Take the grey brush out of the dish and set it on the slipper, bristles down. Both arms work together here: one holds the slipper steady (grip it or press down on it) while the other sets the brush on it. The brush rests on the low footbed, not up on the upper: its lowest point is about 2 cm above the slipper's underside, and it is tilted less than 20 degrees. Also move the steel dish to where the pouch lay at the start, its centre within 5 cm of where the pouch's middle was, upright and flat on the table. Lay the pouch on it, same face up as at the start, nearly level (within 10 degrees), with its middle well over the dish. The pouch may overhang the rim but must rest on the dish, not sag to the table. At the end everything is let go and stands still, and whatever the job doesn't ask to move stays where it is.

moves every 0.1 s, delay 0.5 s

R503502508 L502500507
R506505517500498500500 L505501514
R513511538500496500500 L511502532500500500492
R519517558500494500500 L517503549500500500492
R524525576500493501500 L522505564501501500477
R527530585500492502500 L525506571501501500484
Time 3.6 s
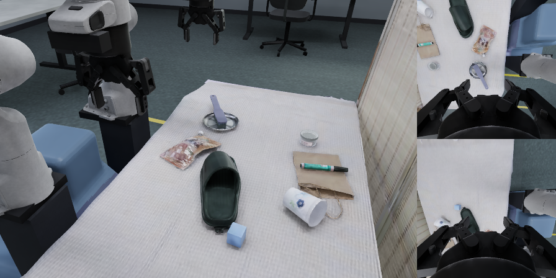C534 R460576382504600499405504531085e344494418 L493579504499600500404499527085e380494538

R529533588501492502500 L527507573501501501470
R530534588501492503500 L528508573502501501484
R531533588501492503500 L530510573502501502471
R533531588502492503500 L530511573503501502485
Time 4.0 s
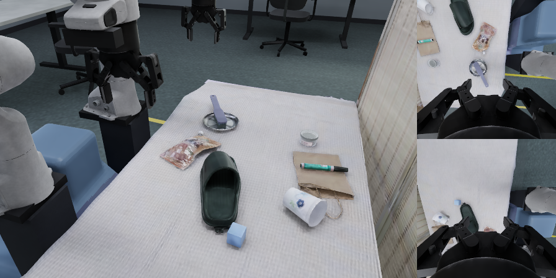C534 R463577391505600499404505526085e345494418 L496579511499600498403500526077e381494538

R535530590502492503491 L531511573503501503471
R535530591502492504491 L531511574503501503484
R535531592502492504486 L530510572503501503473
R536531592502492504494 L529510570503501503486
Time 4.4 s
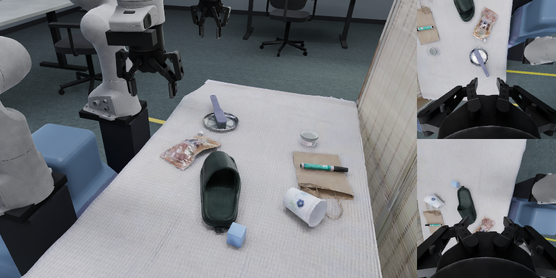C534 R470585417505600498401505516085e352491416 L501579532501600497403502526047e383493537

R537532590501492504489 L524510557503501503483
R537532589500492503494 L519509546503501503494
R537532590500492503489 L513508529503501503495
R537533591501491503495 L509506517503501503500
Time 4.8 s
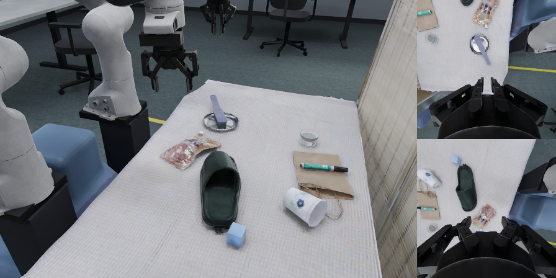C534 R478592442505600499400505506076e367487416 L508581552502600497403502526018e391490537

R537534592501491503491 L506505509502501502500
R538536592501492503495 L504505507
R537542590500494503495 L503505506
R536547587500495503500 L502505506
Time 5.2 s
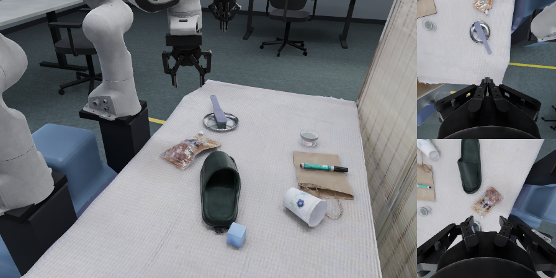C534 R487599468504600499400503496065e389488418 L514582567501600497403502526001e401488538

R534554576499498503500 L502505506
R533558567498500502500 L502504505
R527551548498501502500 L502502504
R523542534 L501501502
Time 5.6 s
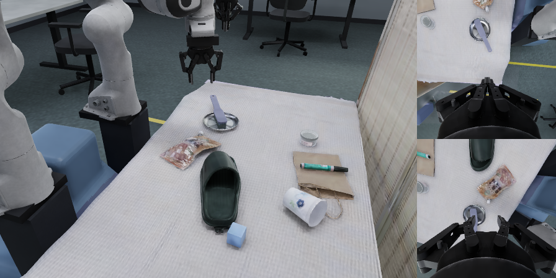C534 R496607494503600501401503486055e413495422 L515582569500600498403501525001e404487537

R517525518
R512511507497502499500
R508502501497502499500 L499498500
R505499498497501498500 L499499500
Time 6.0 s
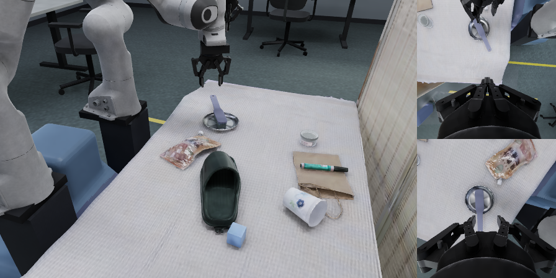C534 R503621517501600502402501482055e431510432 L516583570499600499404499526001e405487537

R503499498497501499500 L499499499
R502501498497501499500 L498499499
R501501498497501499500 L499499499
R501502499 L499499499
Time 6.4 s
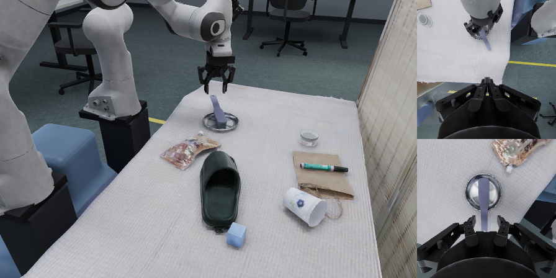C534 R507630524499600503402499482055e438520438 L516584571499600499404499526001e406487537

R501502500 L499499499
R501502500 L499499499
L498499499
L498499499
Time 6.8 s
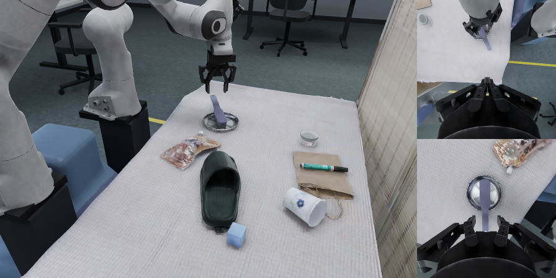C534 R507629524500600501402500482055e438520438 L516584571499600499404499526001e406487537

L498499499
L498499499
L498499499
L499499499
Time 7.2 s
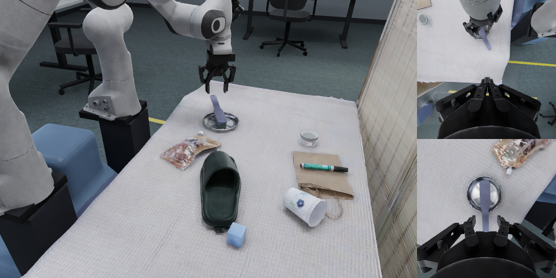C534 R507629523500600499401500483055e438520439 L516584571499600499404499526001e406487537

L499499498
L499500498
L498500499
L498501499
L498501499
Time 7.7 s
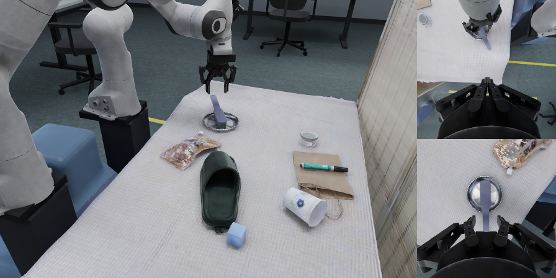C534 R508629523500600500401500483055e438520439 L516583571499600499404499526001e406487537

L498501499
L498501499
L498501499
hold
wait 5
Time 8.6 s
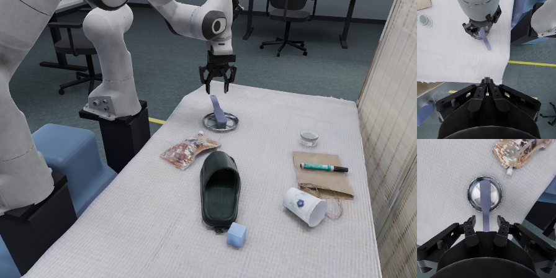C534 R508629523500600500401500483055e438520439 L516583570499600499404499527001e406487537

R500508500
R501516500
R503530501500499500500
R506543503
R508547505
R510546506
R510536507
R509526507
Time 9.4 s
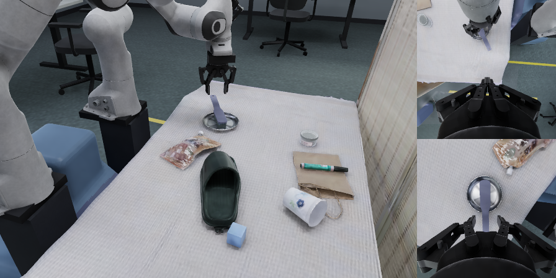C534 R507631523500600499402500483055e438521439 L516583570499600499404499527001e406487537

R508514506
R507506504
R506502502501500498460
R505500501500500498460
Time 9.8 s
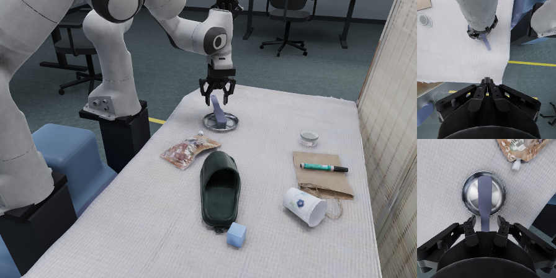C534 R508643523499600499402499482055e442527441 L516583570499600499404499527001e406487537

R503500500500500498460
R502500499500500498461
R502500498500500498475
R501500498500500498474
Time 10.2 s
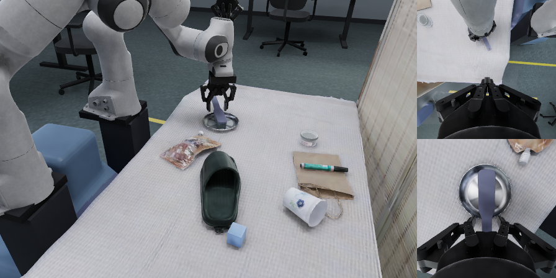C534 R509649525498600500402498482054e444532442 L516583570499600499404499527001e406487537

R501491498500500498475
R501482498
R501461497 L500501492
R501440497 L500503484
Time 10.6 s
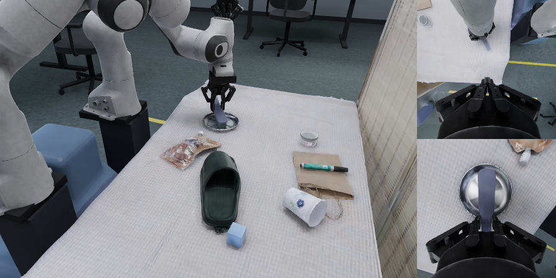C534 R509648525498600500402498482026e443532442 L516583570499600499404499527001e406487537

R499423482 L499506463
R496413468 L498508444
R493429441500499501490 L498511423499499500499
R490450418501497502490 L497512410497497499499
R486475402500477503490 L497514403495495498499
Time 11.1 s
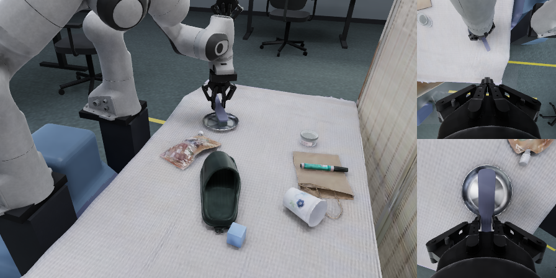C534 R510645525500600500402500482026e443530442 L516583570499600499403499526001e405487537

R484492398500460503490 L497514401493494498499
R483499425501464502490 L498511429493495498499
R483501430502459502490 L499511430493494498499
R483499455502470501490 L501507453494495498499
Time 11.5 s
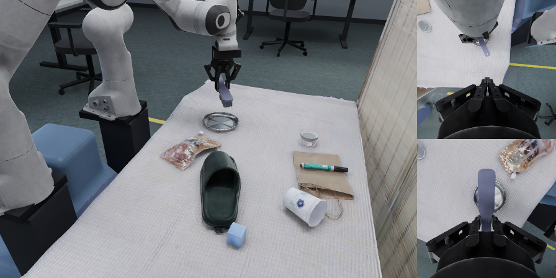C534 R513623519503600499402502481026e437518436 L515586556496600501403496525001e404487536

R484497448502462501490 L501508440493494498499
R486495459502472500490 L501506453494496498499
R488494445502464500490 L501509437493495498499
R488494455502472500490 L501508451494496498499
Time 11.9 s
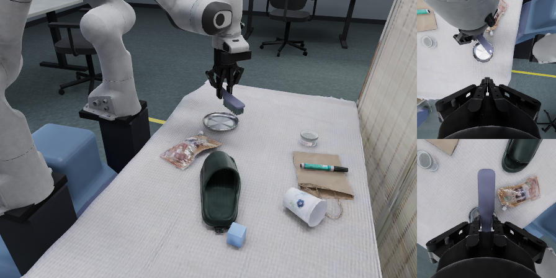C534 R514620493501600498413500451026e432507423 L513590531496600499402496521001e402487535

R488494443502464501490 L501511436493495499499
R488494455502472500490 L502510451494496500499
R489495445502464500490 L502513437493495500499
R489495456502472500490 L504512452494496500499
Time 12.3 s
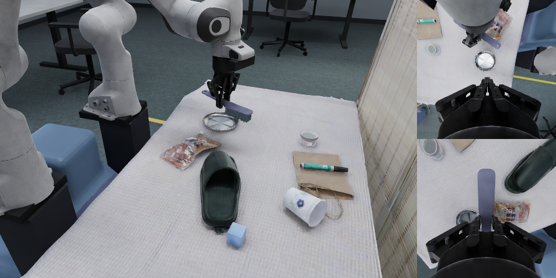C534 R512620480500600498435499424026e429503416 L513591519497600497401497516001e403487534

R489495446502464500490 L504516437494495500499
R489495456502472500490 L505514451495496501499
R489496446502464499490 L504517435494495501499
R489496456502472499490 L505514450495496501499
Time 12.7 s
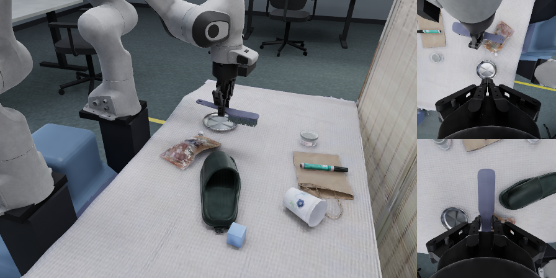C534 R513620466500600499465498406026e425500410 L511592505498600494401499513001e403487533

R489496446502464499490 L506515435494495501499
R489496456501472499490 L507511449494496502499
R489495446501464499490 L507513433494495502499
R489496457501472499490 L509511447495496502499
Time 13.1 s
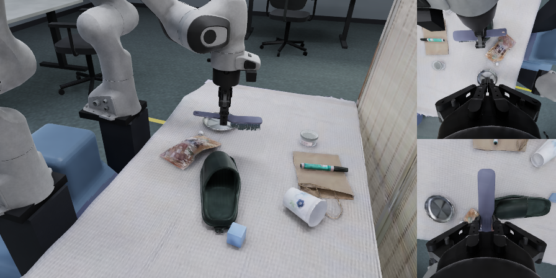C534 R513620452499600499499499400026e421498406 L510594491500600491400500509001e406486532

R490496447501464499490 L508513432494494501499
R490496457501472499490 L508512446494495502499
R490496447501464499490 L507515431493494502499
R490496458501472498490 L507513446494496502499
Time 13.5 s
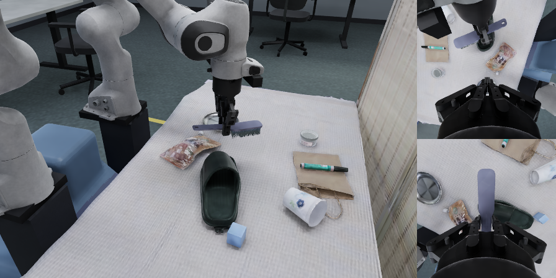C534 R512620439499600500533500406026e418496402 L509597478500599489400501505001e409486529

R490496448502464498490 L507516432494495502499
R490496458501472498490 L507514446495496502499
R490497447501464499490 L506529437495496502499
R490497458501472499490 L506526451495497502499
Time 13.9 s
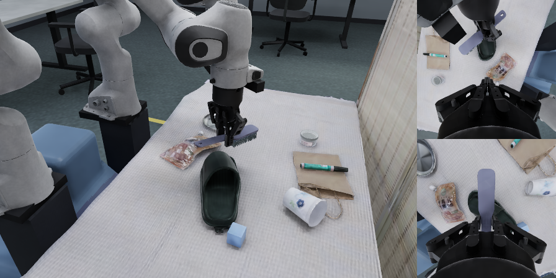C534 R512620425498600499563501422026e415495399 L509599465501599487400501501001e414486525

R490497448501464499490 L506540442495497502499
R490498460501472499490 L506533454496497503499
R491505454501469499490 L506545458496497503499
R492513448501467499490 L506555463496498503499
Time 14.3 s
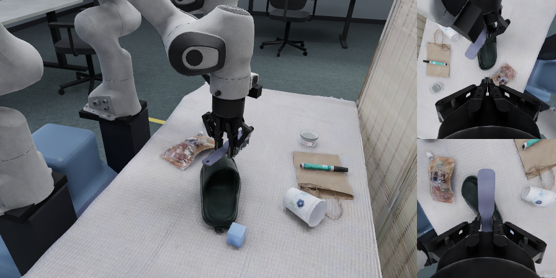C534 R512620411499600500586501449026e413494396 L508602452502599484400502498001e420486521

R493521458501475499490 L507554471497498502499
R494528468501485499490 L506551477497498502499
R496525484501494499490 L506535481497498502499
R497519495502497499490 L506520483497498501499
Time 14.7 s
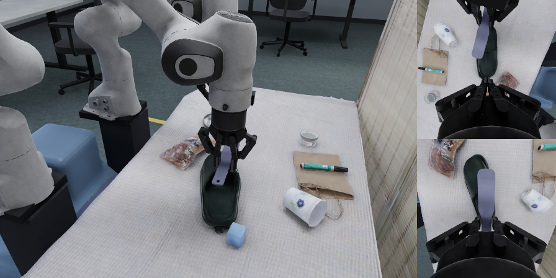C534 R511620397498600500598502480026e412494392 L508609441503599483400502496001e428488515

R498511499 L506509484497499501499
R498505498 L505504484497499501499
R498502496 L505504485497499501499
R498502496 L503505486497499501499
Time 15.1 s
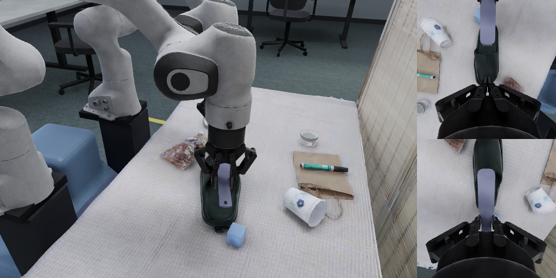C534 R510623385498600499600502503026e412495388 L508623437502599483400501496001e437491509

R497502496 L502506488497499501499
R496502497 L502507491
R496502498 L502506495
R497500500 L502503499
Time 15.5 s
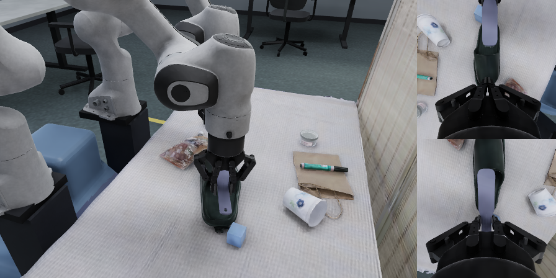C534 R510626385498600501600502504026e414497385 L509625436502598483400501496001e440492507

R498499500 L502500501
R499498501 L501498502
R500497500 L501497502
R500497500 L500497503
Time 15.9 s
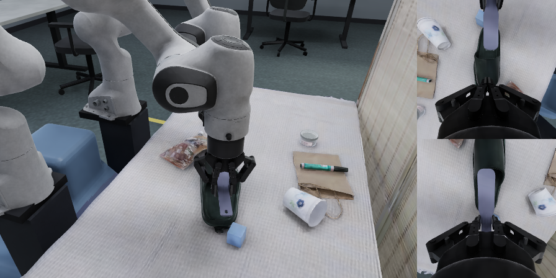C534 R510627384499600501600501505026e413497385 L509626433501598480400500494001e441493506

R500497500 L500497503
R500497500 L500497503
R500498500 L500497503
R499499501 L500497503
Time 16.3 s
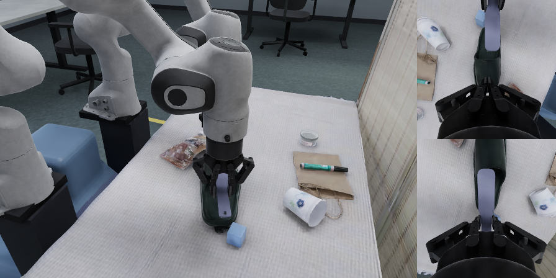C534 R509628384499600501600501505026e413497385 L509627432501598480400500495001e442494505

L500497503
R499500502 L500497503
R499500502 L499497502
L498498502
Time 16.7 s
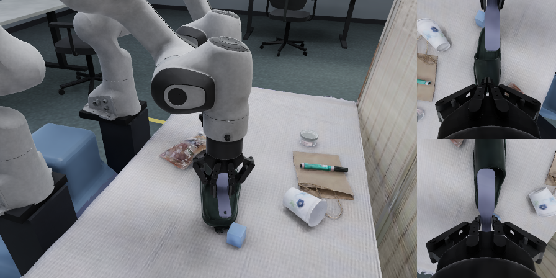C534 R510627384500600500600500505026e413497385 L510627432501598480400500495001e442494505

L498499502
L497500502
L497501502
L497501502
L498507500
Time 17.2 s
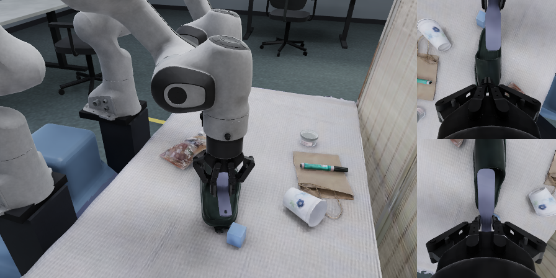C534 R510627384500600500600500506026e413496386 L510626432501598479400500495001e442493505

L500512497
R500512500 L502519494
R500524500 L504526492501499500499
R501538501 L505530491
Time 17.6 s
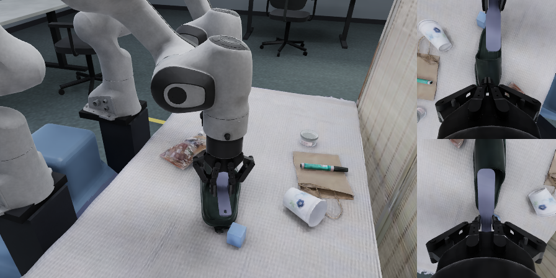C534 R510627384500600501600500505026e413496386 L510626432501598479400500495001e442493505

R505549502 L505532490
R508549503 L505530491
R509545504 L504526491
R510536503 L504520492
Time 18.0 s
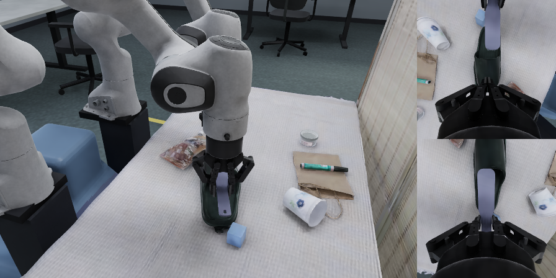C534 R509627384499600500600501505026e414497386 L509627433501598480400500495001e443494505

R512528502 L503516492
R513520501 L503512492
R514516501 L503510492
R513513501 L503510492
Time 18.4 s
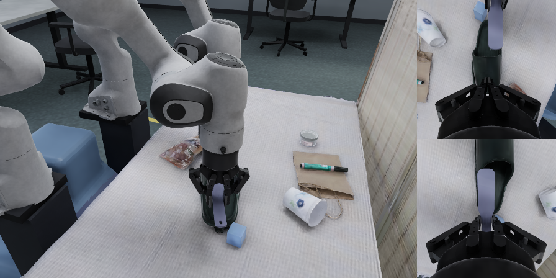C534 R507636384498600499600502506026e417499384 L509633434500598481400499494001e446495503

R513513501 L503510492
R513512501 L503510492
R512512501 L502509493
R512512501500501498520 L502508494
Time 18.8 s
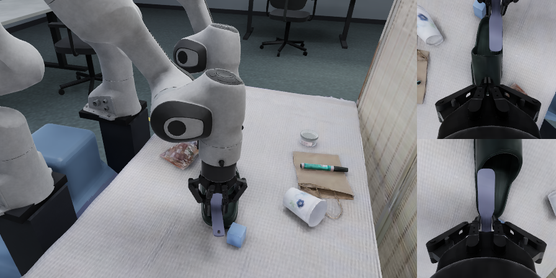C534 R506642384498600500600502506025e420502381 L509635434500598481400499494001e447496502

R512512502500501498520 L503504496
R511511502501500499520 L503503497
R507509502501500499512 L502503497
R504498502 L502503498
